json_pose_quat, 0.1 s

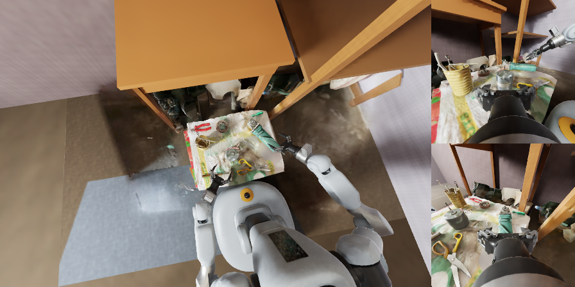R 519 -254 109, 71 37 -60, 46 -89 0, 102. L 421 105 93, 67 -66 -35, -70 -71 0, 102. Camera 398 174 1022, 20 -5 -98, -26 -97 0
{"right": {"position": [0.519, -0.254, 0.109], "rotation": [0.104, -0.868, -0.212, -0.436], "gripper": 0.102}, "left": {"position": [0.421, 0.105, 0.093], "rotation": [0.216, 0.759, -0.312, 0.529], "gripper": 0.102}}

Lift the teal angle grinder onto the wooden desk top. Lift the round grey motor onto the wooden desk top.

{"right": {"position": [0.523, -0.252, 0.106], "rotation": [0.106, -0.869, -0.213, -0.434]}, "left": {"position": [0.425, 0.099, 0.091], "rotation": [0.217, 0.760, -0.310, 0.529]}}
